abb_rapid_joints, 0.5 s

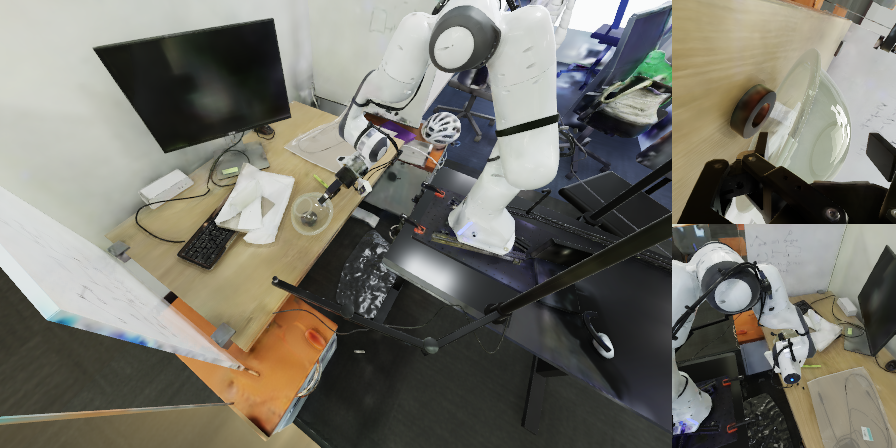R joints 13 34 -7 -133 106 113 -102, 490 240 90, 23 89 -38, -33 44 83, 88. Camera 119 695 801, 31 -48 -82, -83 -55 0
MoveAbsJ [12.5,33.6,-7.3,-133.0,106.1,113.0,-101.7], vmax, fine, tool0;
g_MoveTo 87.8;

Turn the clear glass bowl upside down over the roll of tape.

MoveAbsJ [19.9,34.8,-11.7,-134.4,106.4,125.5,-148.0], vmax, fine, tool0;
